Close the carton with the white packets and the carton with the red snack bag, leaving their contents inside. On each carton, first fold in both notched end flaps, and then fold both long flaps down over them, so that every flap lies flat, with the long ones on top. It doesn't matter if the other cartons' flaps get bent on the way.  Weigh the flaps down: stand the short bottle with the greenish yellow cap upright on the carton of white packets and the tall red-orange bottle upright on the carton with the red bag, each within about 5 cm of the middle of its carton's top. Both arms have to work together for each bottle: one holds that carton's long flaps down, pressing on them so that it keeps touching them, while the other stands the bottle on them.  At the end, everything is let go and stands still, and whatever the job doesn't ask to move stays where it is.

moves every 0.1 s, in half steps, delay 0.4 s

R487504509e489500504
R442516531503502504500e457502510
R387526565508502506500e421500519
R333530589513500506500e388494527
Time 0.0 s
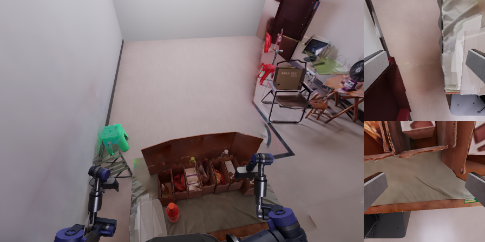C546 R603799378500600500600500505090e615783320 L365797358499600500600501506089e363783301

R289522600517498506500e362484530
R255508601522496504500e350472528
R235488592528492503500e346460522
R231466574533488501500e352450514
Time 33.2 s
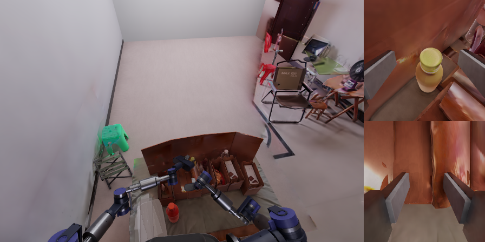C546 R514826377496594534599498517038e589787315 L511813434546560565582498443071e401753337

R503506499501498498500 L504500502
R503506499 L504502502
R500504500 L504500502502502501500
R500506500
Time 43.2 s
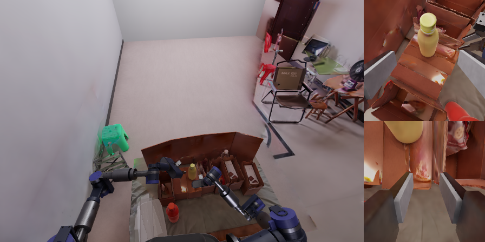C546 R527808376495594534598499519030e595785320 L491770388547582534559499420071e370727351

hold
L500520464493500505500e511502501
L494560374474500521500e536504504
L468594285461500539500e563506504
L434594252461504552500e574506504
L412570286470506552500e571506502
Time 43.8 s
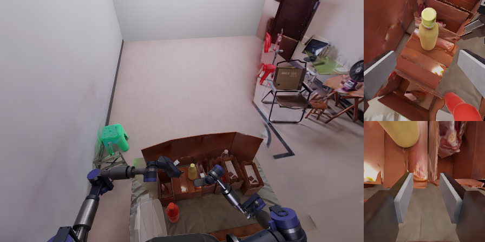C546 R529804377494594534598500519030e595784321 L488767385544584532560499420071e371724353

L430536367484504537500e547504499
L470512449495502515500e522502500
L496502491
hold
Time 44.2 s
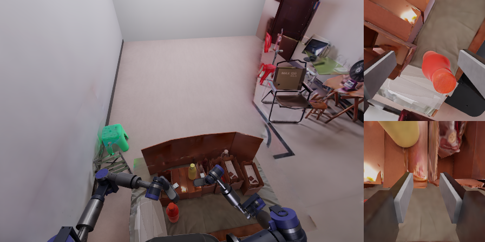C546 R529804377494594534598500519030e595784321 L478785343516598508561497421071e381724353

hold
hold
L503510504
L507522508
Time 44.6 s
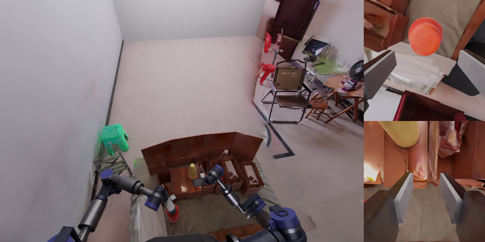C546 R529804377494594534598500519029e595784321 L472787331505600503559499420071e386725353

L507526508
L507526508
L509526509e505528489
L509526509e505532489
L505516503
L502518501500500500487
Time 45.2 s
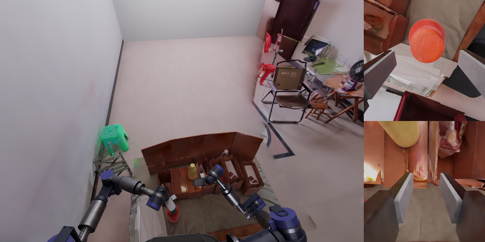C546 R529804377494594534598500519030e595784321 L473791332505600503560499420071e386727353

L502524501500500500487
L500518500500500500495
L500506500500500500460
L500502500500500500460e503512495
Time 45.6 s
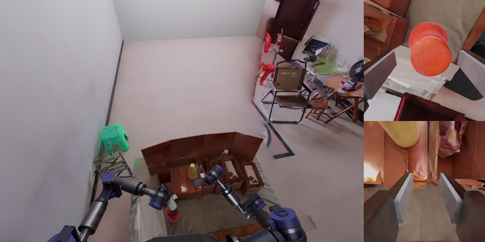C546 R529804377494594534598500519030e595784321 L474796334505600503560500420067e387731351

L500500500500502500460e503512495
L500500500500500500460
L500500500500500500460
L500480500
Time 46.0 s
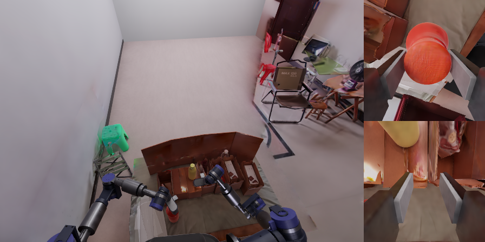C546 R529804377494594534598500519029e595784321 L474799334505600503560499420044e387733350

L500458500
L504446504
L508442506
L510440507
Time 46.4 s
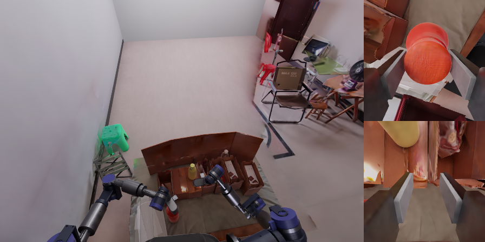C546 R529804377494594534598500519029e595784321 L474798334505600503560499420044e387734350

L509440509e520482505
L518426513e530472508
L525414517
L526406520
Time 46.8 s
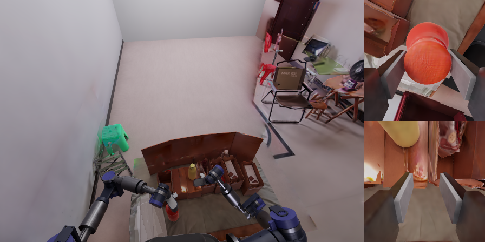C546 R529804377494594534598500519029e595784321 L474789334505600503560499420044e388729352

L526406520
L532422525
L538438530
L538444530
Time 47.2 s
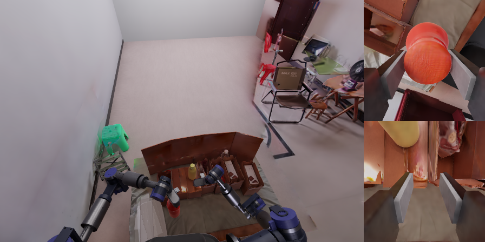C546 R529804377494594534598500519029e595784321 L478772337505600503560499420044e395721354

L537444529
L522466518
L507490504
hold
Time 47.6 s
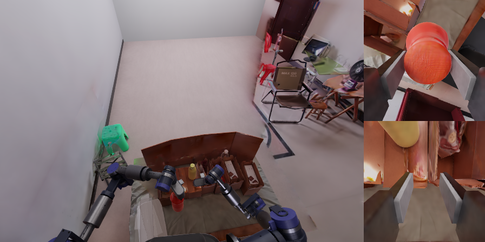C546 R529804377494594534598500519029e595784321 L485757343505600503560499420044e402710355

hold
hold
hold
hold
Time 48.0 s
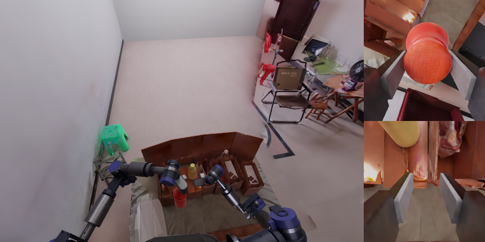C546 R529804377494594534598500519029e595784321 L489751346505600503560499420044e406705355

hold
L503500513e500498500
L509506540e500496500
L513512578497500501490e500492500
L510516610e499488502
L501520632e499488502
L488524646e499488502
L474522646e499488502
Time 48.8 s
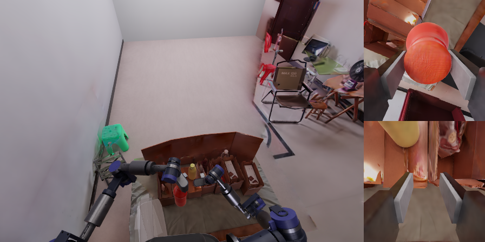C546 R529804377494594534598500519029e595784321 L490752352505600502559499419044e406704355

L465518632e499488502
L464514603503498499490e497490501
L476508562e497494501
L490502524e500498500
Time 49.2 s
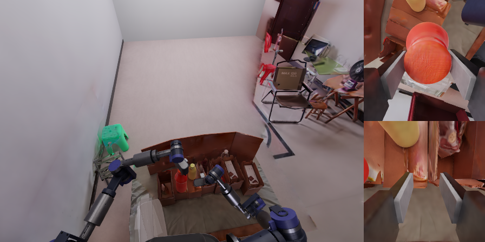C546 R529804377494594534598500519029e595784321 L490757380505600501558498419044e406702355

L498500504
hold
hold
hold
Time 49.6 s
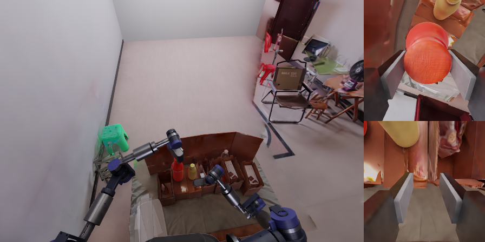C546 R529804377494594534598500519029e595784321 L483760399505600503560499420044e406700356

hold
R481508502499502502500e488502496
R436534502498504504500e463502488
R386564497500504504500e433502478
R356580489503504504500e414500471
R350582479504502502500e409496468
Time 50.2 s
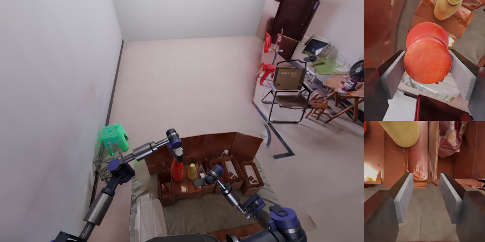C546 R528805377494594534598499519029e594784321 L483760399505600503560499420044e405700356

R372568474504500500500e422492472
R419540480504498500500e451494482
R467514490e482498491
R494502499
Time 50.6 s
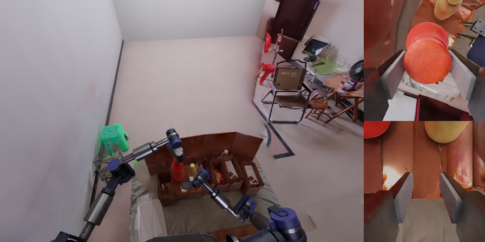C546 R505819376493594534599501516029e582785317 L483760399505600503560499420044e405700356

hold
hold
hold
R500502500
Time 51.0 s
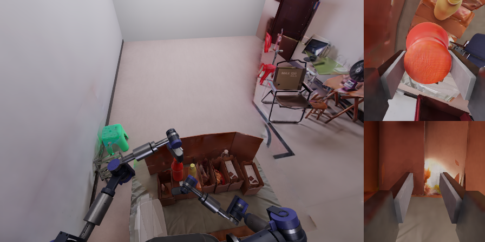C546 R490827372493593536599501517029e572784313 L483760399505600503560499420044e405700356

R500504500
R500506500
R500506500
R500506500
R500504500
R500504500
R500504500e508498511
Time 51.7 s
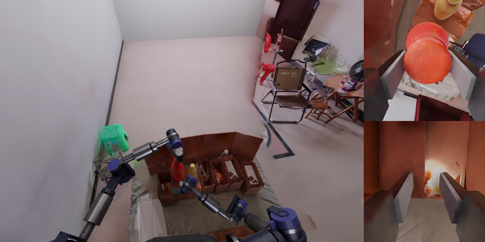C546 R490827373492593537599501517029e572784313 L483760399505600503560499420044e405700356

R501504498e510498512
R500504500
R500506500
R500506500
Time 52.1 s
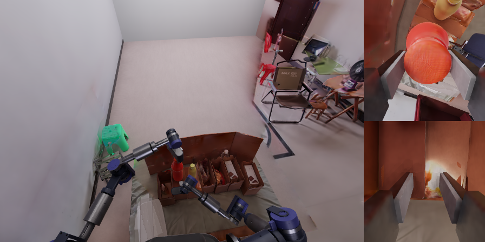C546 R490828373493593537599501517029e572784313 L483760399505600503560499420044e405700356

R500504500
R500504500
R500506500
R500506500
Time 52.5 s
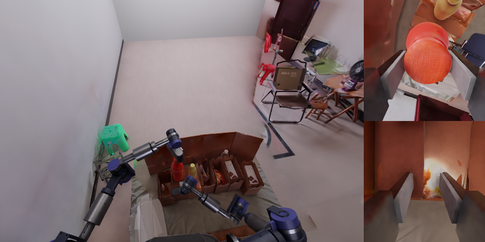C546 R490829373493593537599501516029e573784314 L483760399505600503560499420044e405700356

R500504500
R500504500
Re507498508
R500504500e508498511
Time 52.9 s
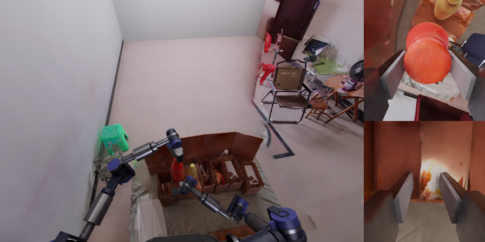C546 R490829373493593537599501517029e573784315 L483760399505600503560499420044e405700356

R500500500
hold
hold
hold
